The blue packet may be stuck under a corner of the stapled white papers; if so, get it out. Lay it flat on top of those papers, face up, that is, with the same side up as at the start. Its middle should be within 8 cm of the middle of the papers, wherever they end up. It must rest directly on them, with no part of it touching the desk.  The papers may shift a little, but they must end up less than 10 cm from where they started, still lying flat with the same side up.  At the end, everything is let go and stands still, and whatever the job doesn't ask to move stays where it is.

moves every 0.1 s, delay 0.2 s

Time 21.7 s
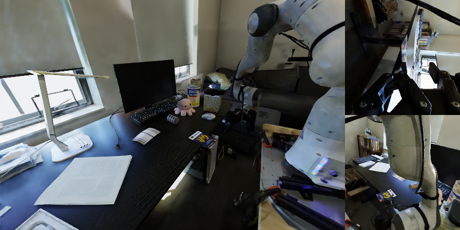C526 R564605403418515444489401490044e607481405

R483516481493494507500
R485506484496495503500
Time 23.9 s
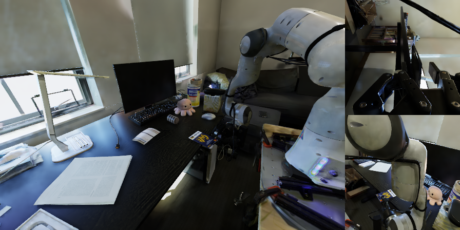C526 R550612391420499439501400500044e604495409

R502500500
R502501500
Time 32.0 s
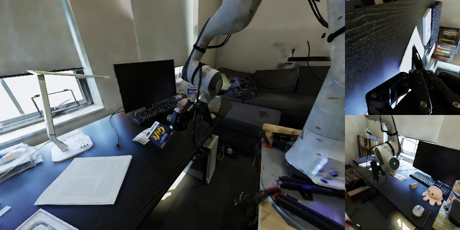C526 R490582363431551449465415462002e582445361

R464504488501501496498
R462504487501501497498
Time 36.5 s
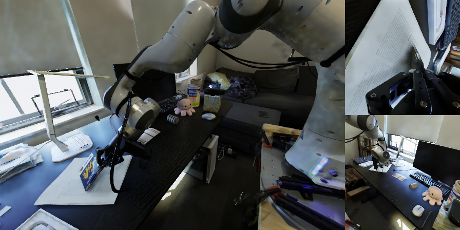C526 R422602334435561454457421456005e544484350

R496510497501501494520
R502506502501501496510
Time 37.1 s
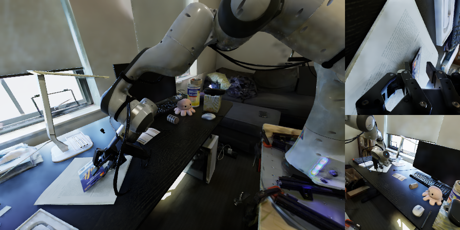C526 R423606336439566456451425455035e543486349

R530466518
R529443512
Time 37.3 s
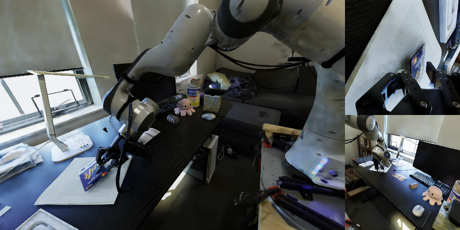C526 R425607340439567457450426456035e544485350

R529427507498497502500
R529418503498497501500
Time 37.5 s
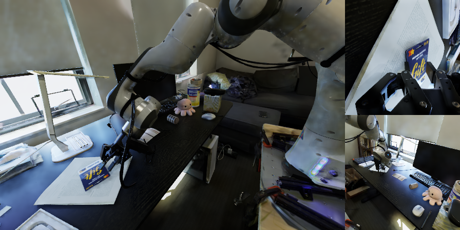C526 R427604343438567459449426456035e546481351

R532416501498497500500
R530439497498497499500
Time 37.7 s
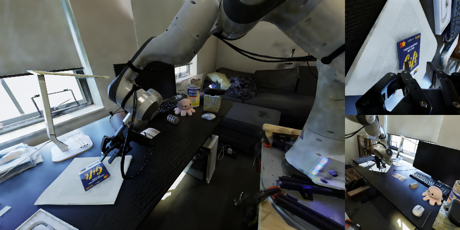C526 R427593346437566459451425455035e549474352

R529462494498497499500
R526483493497497498500
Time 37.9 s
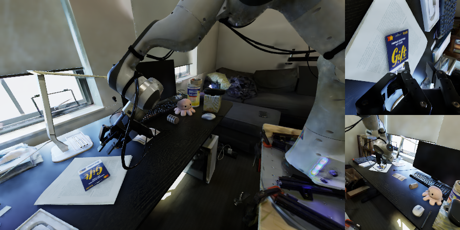C526 R428582347437565459451425455035e553467351

R522496493497497498500
R518498494497497498500
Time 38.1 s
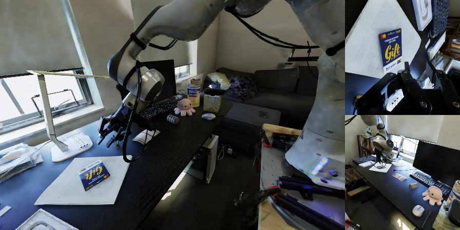C526 R430578346437566459451425455035e555464350

R515496495497497499500
R511494496498498500500
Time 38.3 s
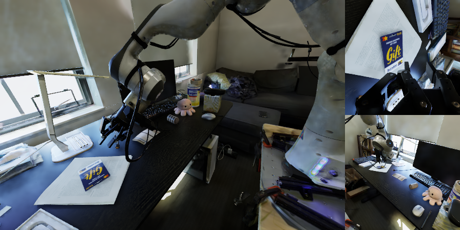C526 R432580346438566458451425455035e556463350

R508492498
R504493498
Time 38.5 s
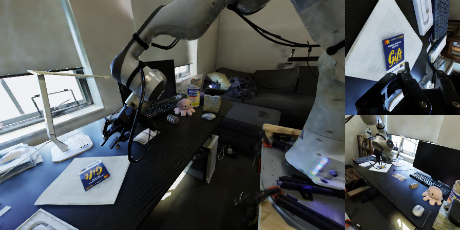C526 R434580346439566456451425456035e557462350

R501496498
R499499498
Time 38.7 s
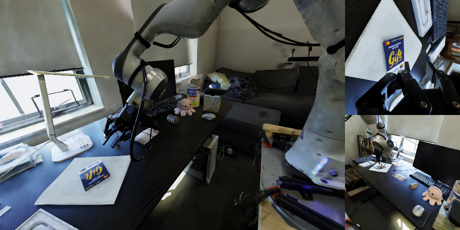C526 R435578346439566456451425456035e558461350

R498501499
R498502499
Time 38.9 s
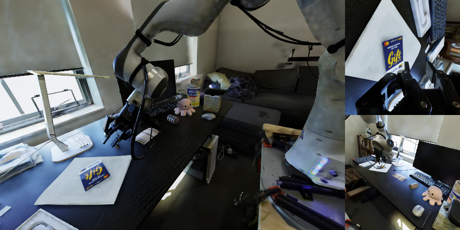C526 R435577345439566456451425456035e558460350

R497502500
R497502500
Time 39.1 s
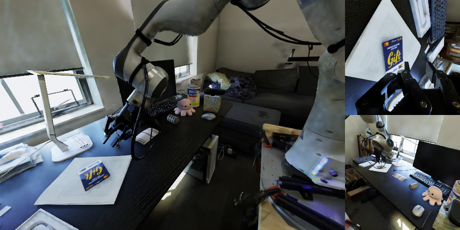C526 R435577345439566455451425456035e558460350

R497502501
R497502501
R497502502
R497502502
R497502502
R497502501
R497502501
R497501501
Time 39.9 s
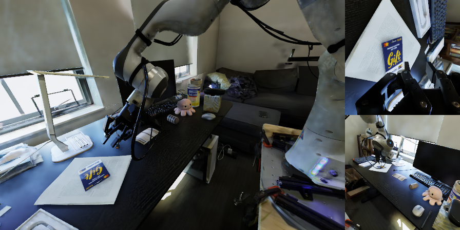C526 R435578345439566455451425455035e558460350

R497501501
R497500501
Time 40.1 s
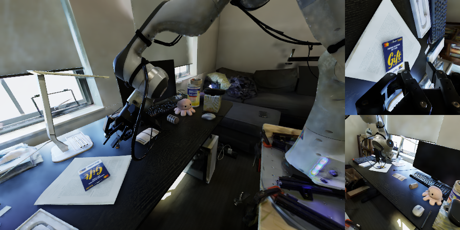C526 R435578345439566455452425455035e558460350

R498500501
hold
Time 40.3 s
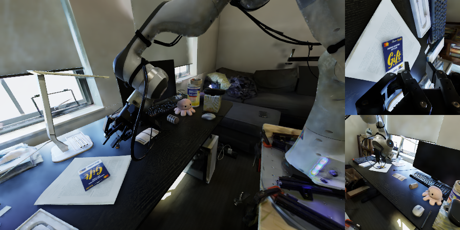C526 R435578345439565455452424456035e558461350

hold
hold
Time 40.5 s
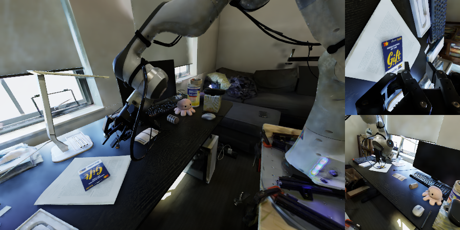C526 R434578345439565456452424456035e558461350

hold
hold
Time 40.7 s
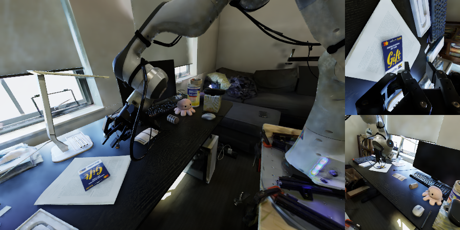C526 R434578345439565456452425456035e558461350

hold
hold
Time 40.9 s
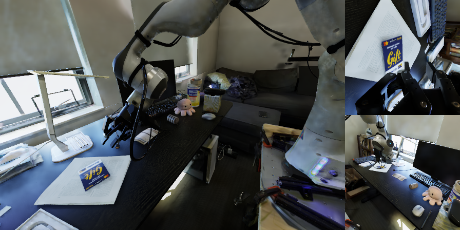C526 R434578345439565456452425456035e558461350

hold
hold
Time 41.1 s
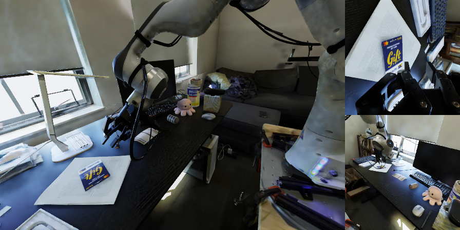C526 R434578345439565456452425456035e558461350

hold
hold
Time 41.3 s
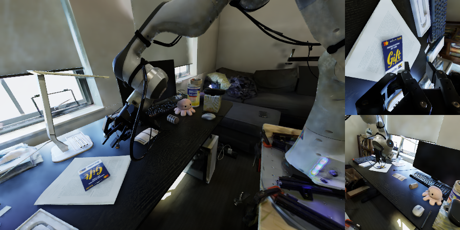C526 R434578345439565456452425456035e558461350

hold
hold
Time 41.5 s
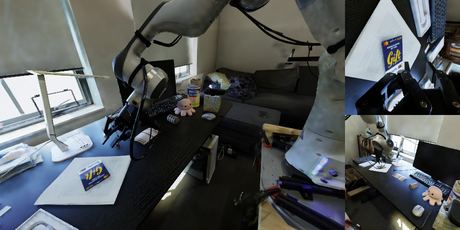C526 R434578345439565456452425456035e558461350

hold
hold
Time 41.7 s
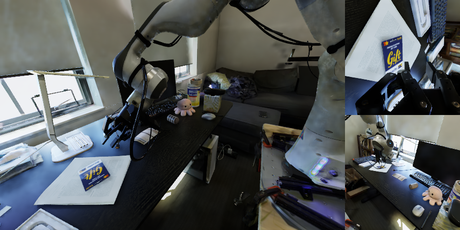C526 R434578345439565456452425456035e558461350

done
